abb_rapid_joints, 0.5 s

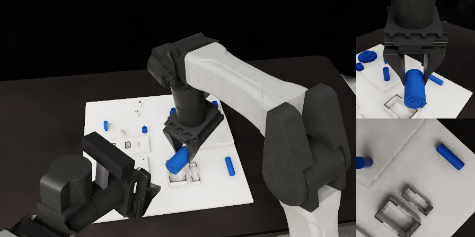R joints 25 115 106 -78 11 74, 344 -81 117, 13 -16 -98, -76 -65 1, 30. L joints -36 68 28 25 13 4, 273 4 130, 62 -74 -27, -77 -64 0, 48. Camera -121 10 706, 69 -12 -71, -16 -99 0
T_ROB_R: MoveAbsJ [24.8,115.0,105.7,-77.9,11.4,74.3], vmax, fine, tool0;
T_ROB_R: g_MoveTo 29.9;
T_ROB_L: MoveAbsJ [-36.4,68.3,27.6,24.8,13.3,3.5], vmax, fine, tool0;
T_ROB_L: g_MoveTo 48.4;

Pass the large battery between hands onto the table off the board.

T_ROB_R: g_MoveTo 0.0;
T_ROB_L: MoveAbsJ [-40.1,81.8,37.7,27.3,8.5,2.6], vmax, fine, tool0;
T_ROB_L: g_MoveTo 50.3;
